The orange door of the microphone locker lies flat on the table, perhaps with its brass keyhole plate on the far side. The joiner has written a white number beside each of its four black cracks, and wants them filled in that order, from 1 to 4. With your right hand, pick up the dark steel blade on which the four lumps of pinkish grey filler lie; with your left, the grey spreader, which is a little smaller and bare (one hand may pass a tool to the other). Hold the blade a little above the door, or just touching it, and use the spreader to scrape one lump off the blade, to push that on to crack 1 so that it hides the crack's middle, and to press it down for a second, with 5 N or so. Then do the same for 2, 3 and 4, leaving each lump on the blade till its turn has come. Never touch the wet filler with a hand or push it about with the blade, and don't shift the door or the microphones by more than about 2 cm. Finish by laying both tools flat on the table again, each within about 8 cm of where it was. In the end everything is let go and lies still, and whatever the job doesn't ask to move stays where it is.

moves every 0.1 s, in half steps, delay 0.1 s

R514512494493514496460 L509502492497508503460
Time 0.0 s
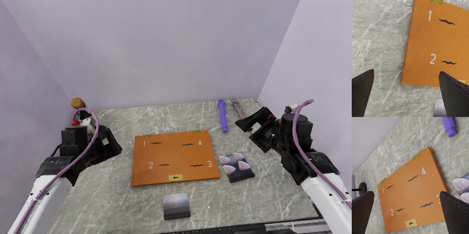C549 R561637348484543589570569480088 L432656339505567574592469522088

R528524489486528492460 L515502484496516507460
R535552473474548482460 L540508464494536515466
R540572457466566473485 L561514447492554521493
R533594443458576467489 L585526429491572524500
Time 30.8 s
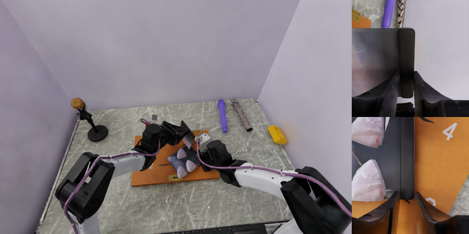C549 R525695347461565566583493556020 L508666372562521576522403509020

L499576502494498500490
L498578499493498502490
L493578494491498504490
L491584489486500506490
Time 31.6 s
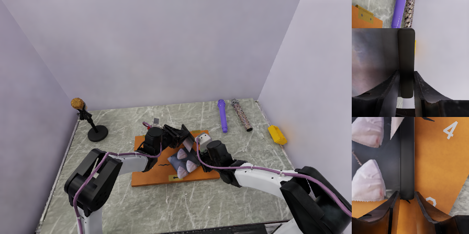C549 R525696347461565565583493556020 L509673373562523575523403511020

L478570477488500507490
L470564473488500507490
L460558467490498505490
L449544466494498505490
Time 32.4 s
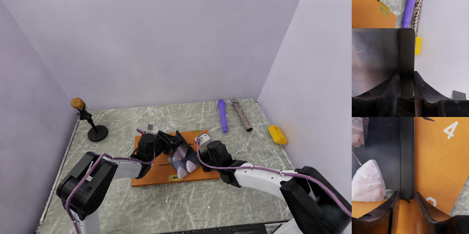C549 R525696347461565565582493556020 L501678367561526575523404514020

L439538453494498505490
L441536454494498505490
L440534455496498505490
L440532455
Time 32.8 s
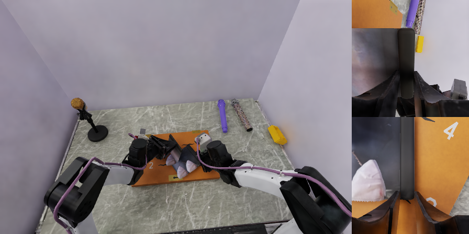C549 R525696347461565565582493556020 L494678362560526576524404515020

L445528459499498504490
L449526462
L460524467
L466522473499498502490
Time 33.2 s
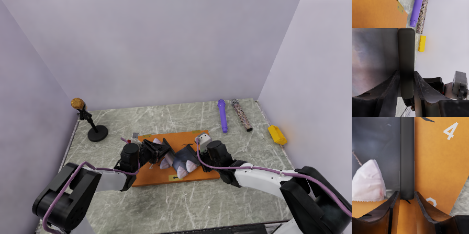C549 R525696347461565566582493556020 L486679357559527577524404515020

L478516481500498500490
L485510487502498499490
L490502493503500497490
L492494493506500495490
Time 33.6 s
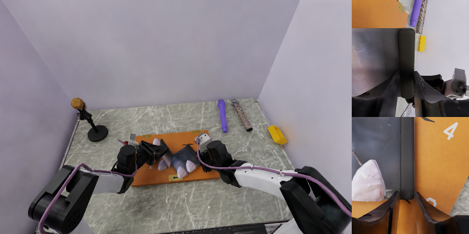C549 R525696347461565566582493556020 L484678356558525577524404514020

L492490493
L493486496
L495480490499496496490
L498478485497496495490
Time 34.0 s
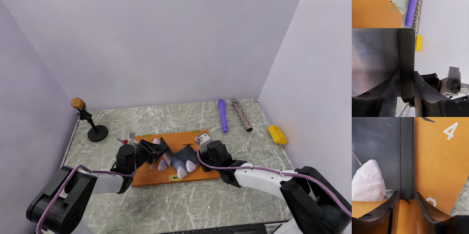C549 R525696347461565566582493556020 L484675356559522578523403510020

L504486466495496494490
L509500448492496493490
R505498504498498499490 L513522441490496493490
R509496505498496499490 L512540443487498494490
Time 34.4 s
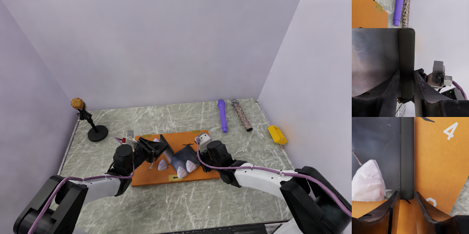C549 R525696347461565566582493556020 L485667353560517578520402505020

R521490508 L502556463488496497490
R530484513497496497490 L495560480492496498490
R533468514 L491566489490494499490
R532452513 L491578489484496504490
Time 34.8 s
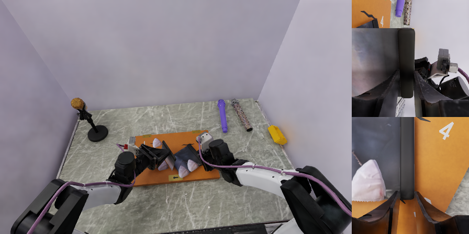C549 R527696348461565565582493557020 L487671347561518577519402508020

R519444512500498500490 L487590480475496507490
R511438514503498505490 L485596473470496510490
R500450508503498505490 L482598470468496511490
R499464504 L480602467467496513490
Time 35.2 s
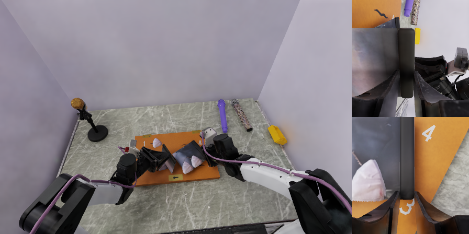C549 R531691351463565566583491555020 L487677347560523577521403512020

R498474499 L484590470469496512490
R498478499 L483586472472496511490
R498476501 L483586472472494511490
R497474503503496505490 L483586472472494511490
